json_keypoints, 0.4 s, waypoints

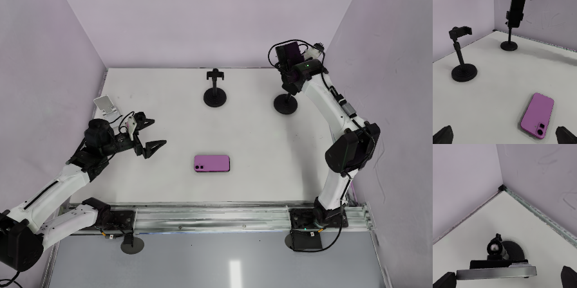R 476 -337 280, 64 -47 -61, -66 -74 -12, 95. L 259 186 235, 48 -83 -28, -86 -50 2, 95. Camera -150 -24 948, 45 1 -89, -1 -100 -1
{"right": {"points": [399.1, -280.3, 352.3, 513.9, -294.9, 286.7, 437.6, -379.4, 272.4]}, "left": {"points": [201.0, 285.8, 269.4, 209.0, 157.2, 236.3, 308.1, 215.1, 234.4]}}

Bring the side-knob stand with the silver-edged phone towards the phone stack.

{"right": {"points": [422.0, -285.3, 330.6, 536.5, -293.9, 263.5, 463.0, -380.9, 247.6]}, "left": {"points": [200.6, 284.4, 270.0, 210.1, 156.0, 236.6, 308.5, 215.4, 234.1]}}
